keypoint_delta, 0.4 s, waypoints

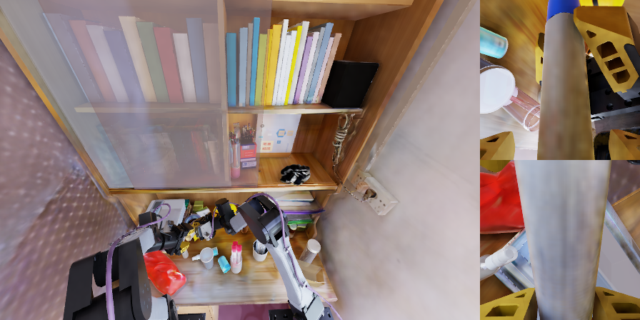R -198 696 416, -94 32 -10, -32 -74 59, 28. L -200 651 354, 56 66 50, 35 -74 58, 51. Camera 896, 1 57 82, 100 -2 0

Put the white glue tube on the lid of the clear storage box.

R500500500491480516508521483 L498502503498502499500497506
